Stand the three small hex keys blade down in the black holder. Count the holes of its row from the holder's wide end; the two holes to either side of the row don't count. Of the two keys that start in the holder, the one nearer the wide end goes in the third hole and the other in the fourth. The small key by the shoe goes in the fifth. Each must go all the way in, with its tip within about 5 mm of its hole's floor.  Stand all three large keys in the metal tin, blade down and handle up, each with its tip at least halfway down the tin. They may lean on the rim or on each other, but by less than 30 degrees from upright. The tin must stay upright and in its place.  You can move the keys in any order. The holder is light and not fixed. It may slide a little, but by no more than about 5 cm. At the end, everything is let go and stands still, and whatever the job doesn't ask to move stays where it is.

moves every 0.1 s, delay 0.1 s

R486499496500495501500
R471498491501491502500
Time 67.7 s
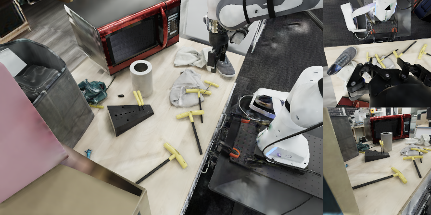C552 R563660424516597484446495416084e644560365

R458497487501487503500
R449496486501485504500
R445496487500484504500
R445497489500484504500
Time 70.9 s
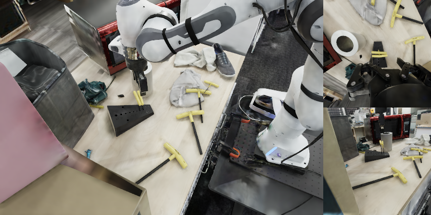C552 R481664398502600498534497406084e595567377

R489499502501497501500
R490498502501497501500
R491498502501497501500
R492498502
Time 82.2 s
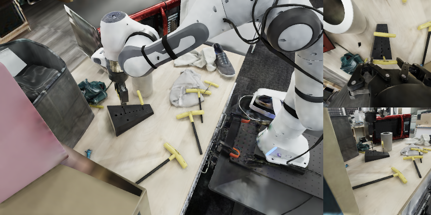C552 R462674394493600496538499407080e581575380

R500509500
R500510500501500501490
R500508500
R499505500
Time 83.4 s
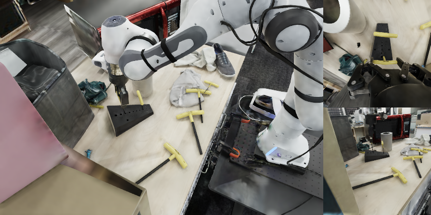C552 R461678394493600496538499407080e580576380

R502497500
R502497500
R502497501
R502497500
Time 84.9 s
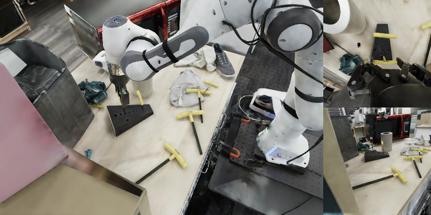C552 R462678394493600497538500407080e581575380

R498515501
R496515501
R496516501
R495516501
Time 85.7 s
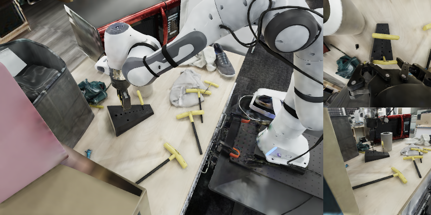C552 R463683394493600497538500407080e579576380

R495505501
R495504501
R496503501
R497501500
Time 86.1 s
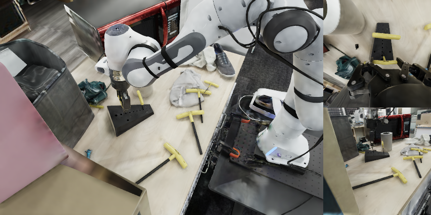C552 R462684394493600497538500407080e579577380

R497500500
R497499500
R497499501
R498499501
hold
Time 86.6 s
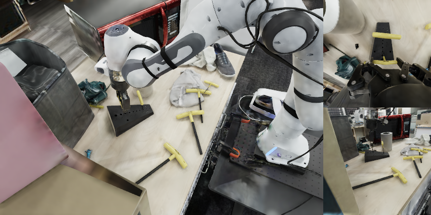C552 R462684394492600497538500407080e578577380

hold
hold
hold
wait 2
R501500499500500499514
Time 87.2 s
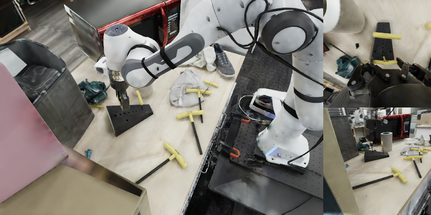C552 R461684394492600497538500407080e578577380

R501500499500500499505
R501500499500500499505
hold
R503501501
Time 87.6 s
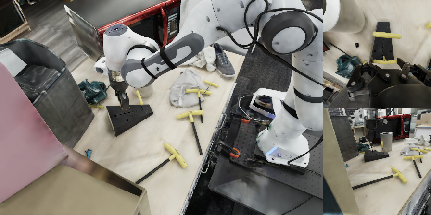C552 R461684394492600497538500407084e578577380

R503501501
R502500501
hold
hold
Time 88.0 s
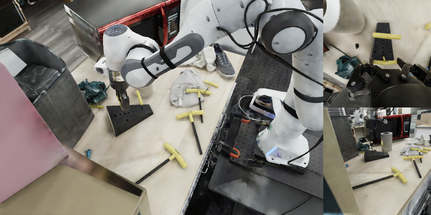C552 R462684394493600497538500407084e578577380

hold
R504487501
R507473502501500499500
R521474508501502498500
R533478512501504497500
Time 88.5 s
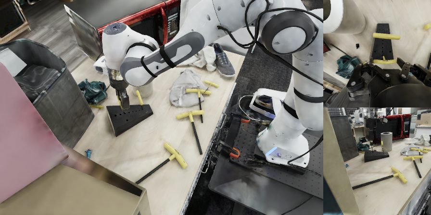C552 R462681395494600497537500407084e579576380

R540486514501505497500
R538494512501505497500
R536501509501504497500
R532505506501503498500
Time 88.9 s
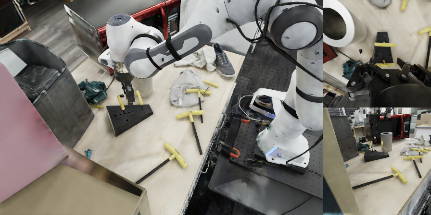C552 R470678399498600499533500405084e583573380

R529507504
R525506504501502499500
R521504503
R518503503
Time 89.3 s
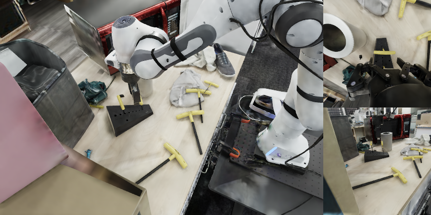C552 R475680400501600500531499405084e585572380

R516503503500502501500
R515503503
R514503503
R512502502
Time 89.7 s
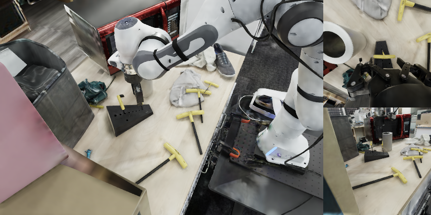C552 R478682401503600500529499404084e586571380

R509500501
R507499500501500503500
R506499500501500503500
R505499500500500503500
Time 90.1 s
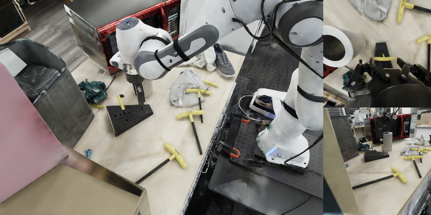C552 R479682402503600500529499404084e587571380

R505499499500500503500
R505499499
R505499499
R503499499
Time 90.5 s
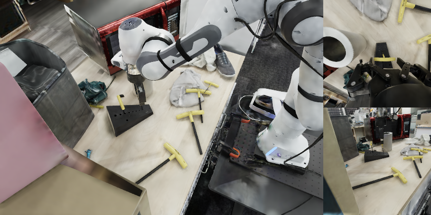C552 R480682402501600501529500404084e588570379

hold
hold
R498501498
R498501499
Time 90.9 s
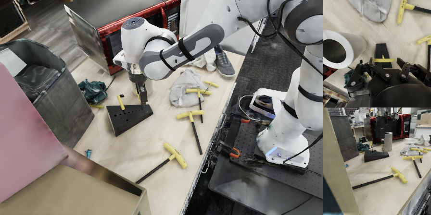C552 R481681402501600501529500404084e590569379

R498501499
R498501500
R498501500
R498501500
R498501500
R496503500
R495505500499499500500
R495508500
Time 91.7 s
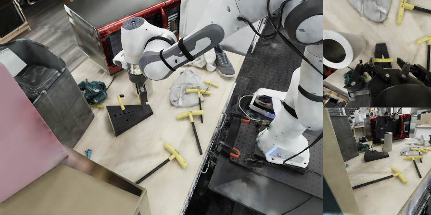C552 R481682402501600500529500404084e589570379

R495509500
R495511500
R495511500
R496510500
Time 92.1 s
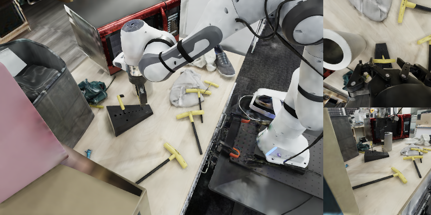C552 R481684402501600500529500404084e588570380

R497507500
R497504500
R497502500
R497501500
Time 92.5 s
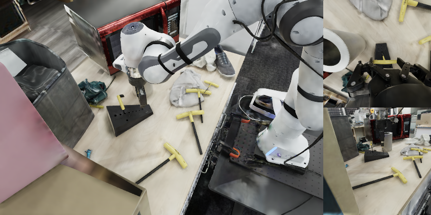C552 R481686402501600500529500404084e587571380

R497501500
R497501500
R498501500
R498501500
R498501500
hold
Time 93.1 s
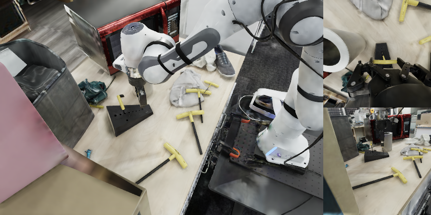C552 R480686402501600500529500404084e587571380

hold
hold
hold
hold
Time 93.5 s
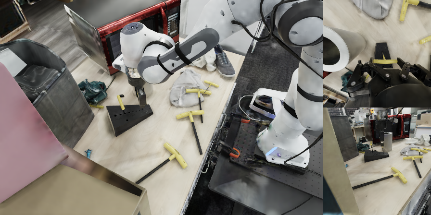C552 R480686402500600500530499404084e587571380

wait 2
R501500500500500500486
R501500500500500500487
R501500500500500500489
R501500500500500500491
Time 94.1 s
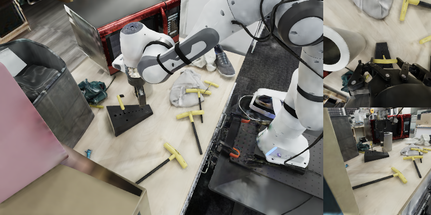C552 R480686402500600500530500404080e587571380

R501500500500500500491
R501500500500500500491
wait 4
R501495500
R500489500
R500484499
R500479499
R500474499
R501471498
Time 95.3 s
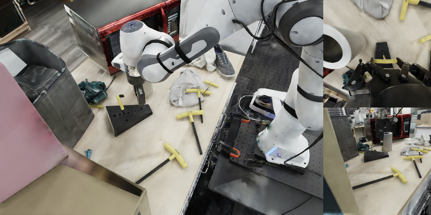C552 R479683402499600500530500404080e588571380

R491472493500497499490
R484476489499494500490
R480481487499493500490
R479490488499494499490
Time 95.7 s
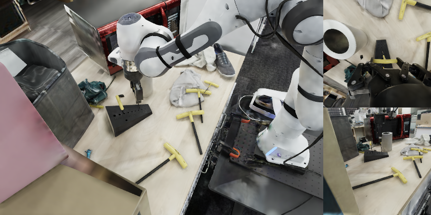C552 R475676400497600499534500406080e588571379

R480497490499496499490
R482502492499498498490
R485504493
R487503494
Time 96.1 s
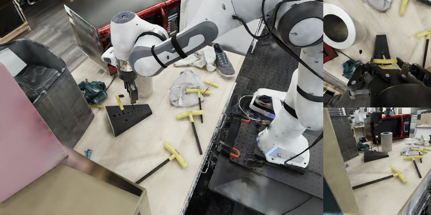C552 R470676398496600498536500407080e585572380

R488501494500499498490
R489499494
R489499494
R491498494
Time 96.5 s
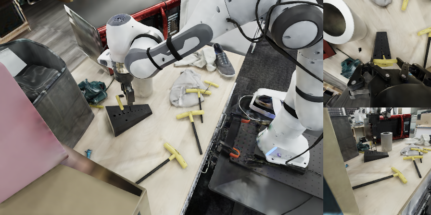C552 R467677397496600498537500407080e583574380

R494498496
R497498497
R499498498
R499498498
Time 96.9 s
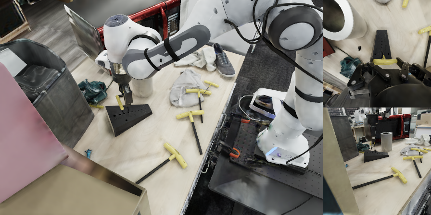C552 R466677396496600498538499407080e581575380

R500497498
R499498498
hold
hold
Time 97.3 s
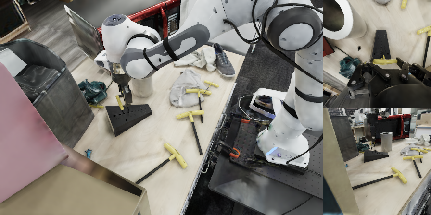C552 R465677395498600498538499408080e581575380

hold
R500500503
R501500503
R501500503
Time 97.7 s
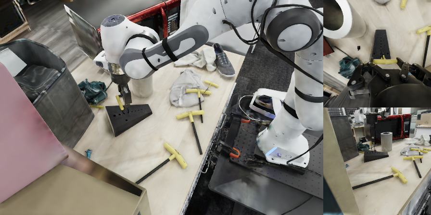C552 R465677395498600497538498407080e581575380

R501500502
hold
hold
hold
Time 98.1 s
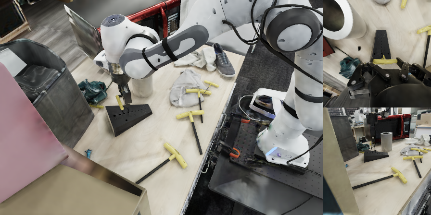C552 R465677395498600498537499407080e580576380

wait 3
R499501500
R496503499499499501490
R496503499
R496503499
R496502499
R496502499
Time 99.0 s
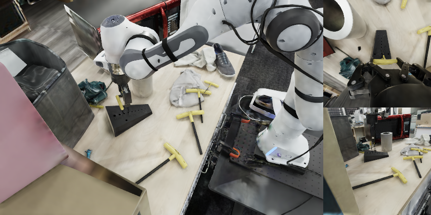C552 R465677396499600498537499407080e580576380

R496501499
R496501499
R496500499
R497500499
hold
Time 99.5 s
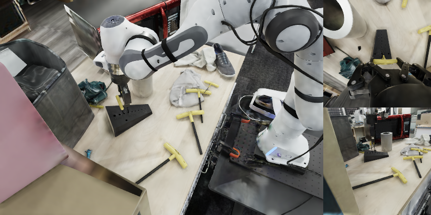C552 R465678396498600498537499407080e580576380

hold
R500503499
R501506499
R501508499
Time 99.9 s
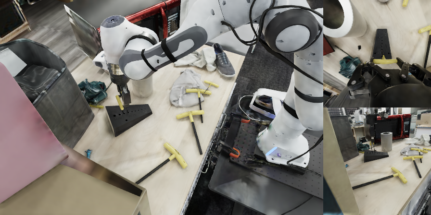C552 R464678396497600498538499408080e580576380

R502507499
R502505499
R502502499
R502501499
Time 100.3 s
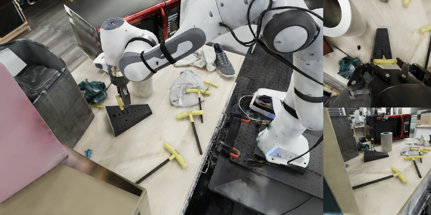C552 R464680396498600498538499408080e579577380

R502500499
R502500499
R502500499
R502500499
R502500499
R503500499
R503500500
R502500500
R502499500
R502498500
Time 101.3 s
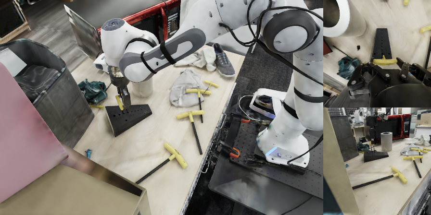C552 R464680395497600497538499408080e579577380

R502498500
R502503500
R502507500
R501510501
R501512501
R499512501
R498512501500500499490
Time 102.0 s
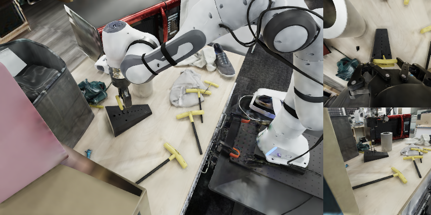C552 R465683395497600497538499408080e579577380

R497513501
R497512501
R496510501
R496508501
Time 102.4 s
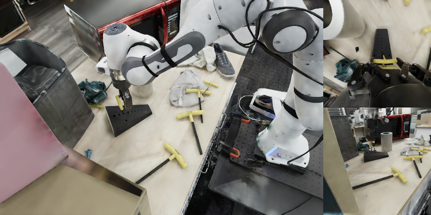C552 R465685395498600497538498407080e579577380

R496506501
R496505501
R496505501
R496504501
R496503501
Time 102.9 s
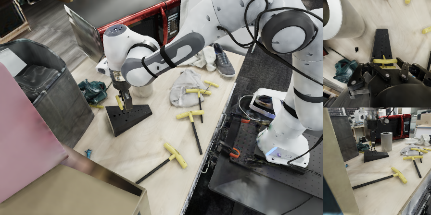C552 R465685395498600497538498407080e578577380

R496501501
R496500501
R497500501
hold
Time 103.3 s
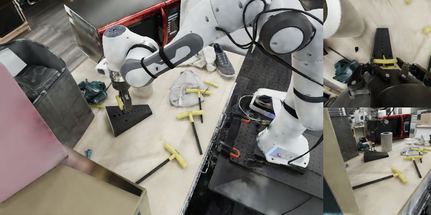C552 R464686395498600497538498407080e577578381

hold
hold
hold
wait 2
R502500500501500499514
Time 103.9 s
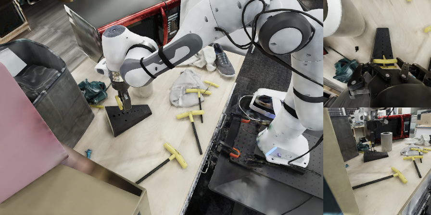C552 R464686395498600497538498407080e577578381

R502500500501500499505
R502500500501500499505
hold
R502499500
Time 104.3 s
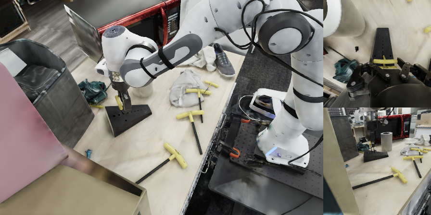C552 R464686395498600497538498408084e577578381

R501498500
R501498500
hold
hold
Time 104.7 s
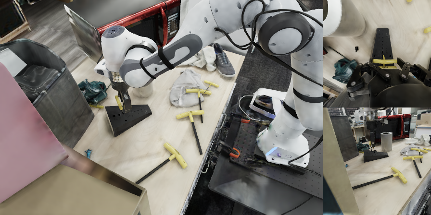C552 R464686395498600498539498408084e577578381

hold
R502482501
R502465501
R512451507498507498500
R523444513496513496500
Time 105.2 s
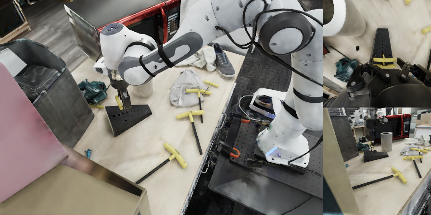C552 R464680396499600498538498407084e579577381

R542454523492524493500
R557467530487532491500
R566479534485538489460
R571486535484540488460
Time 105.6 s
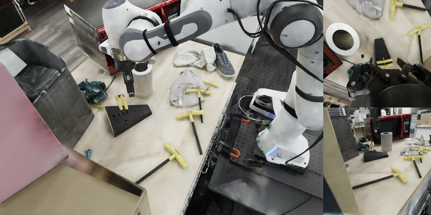C552 R477668405507599489511489401081e585573382

R573488533484541488460
R573487530484541488460
R572488528484542489468
R572489527484543489476
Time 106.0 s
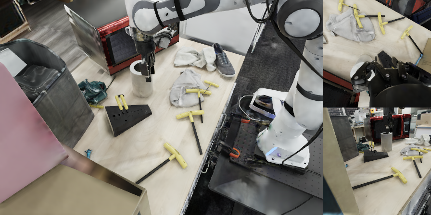C552 R497664418513595471469476408046e593569386

R571494527484543489485
R571499526483543489494
R569505526483543489500
R567510526484543489500
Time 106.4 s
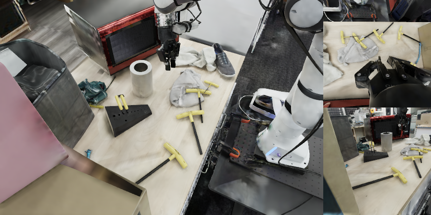C552 R519663430509588453431472434031e601567390

R565516525484542489500
R563520524484541489500
R560525523485541489500
R558528524485541489500
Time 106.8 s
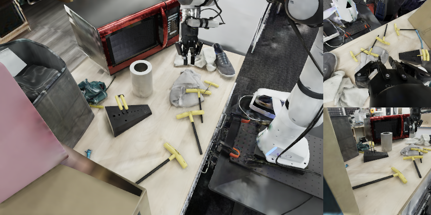C552 R539669441498580440407476471031e606566394

R555531525485540489500
R554533527485540489500
R553534528485540489500
R553535530485540489500
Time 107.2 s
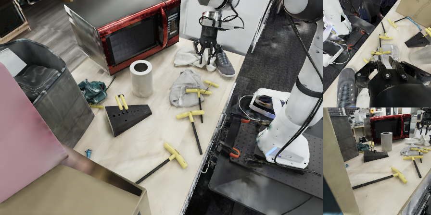C552 R558678451483573434401487511031e609567400

R547532527486537490500
R541529525487534491500
R529522518489527494500
R519517513491521496500
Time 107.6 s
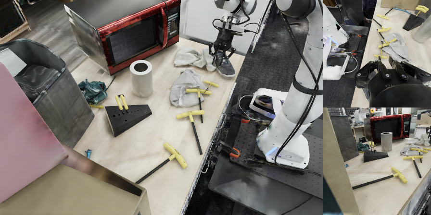C552 R574686459468568434410501544031e610570407

R507510507494513498500
R500505503496508499500
R495501501498505500500
R494499501498504501500
